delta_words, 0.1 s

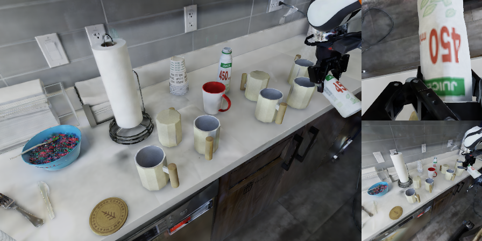R 498 397 619, 25 95 -21, -93 17 -33, 57. Camera 521, -3 65 76, 100 5 0

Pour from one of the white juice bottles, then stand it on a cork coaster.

R left 6 down 6 near 8 tipaway 13 cw 2 tipleft 6 close 40
